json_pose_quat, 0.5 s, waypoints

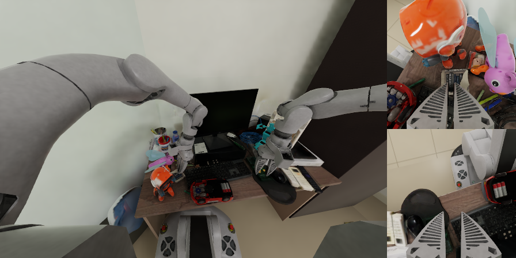R 230 -329 148, 0 0 -100, 20 98 0, 39. L 300 110 72, -14 24 -96, 84 54 1, 12. Base. Camera -117 25 645, 84 0 -55, -1 -100 -1
{"right": {"position": [0.230, -0.329, 0.148], "rotation": [0.001, -0.100, -0.995, 0.001], "gripper": 0.039}, "left": {"position": [0.300, 0.110, 0.072], "rotation": [0.121, -0.477, -0.868, -0.069], "gripper": 0.012}, "base": [0.000, 0.000, 0.000]}

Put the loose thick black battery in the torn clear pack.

{"right": {"gripper": 0.040}, "left": {"position": [0.300, 0.107, 0.069], "rotation": [0.123, -0.474, -0.870, -0.067], "gripper": 0.000}}
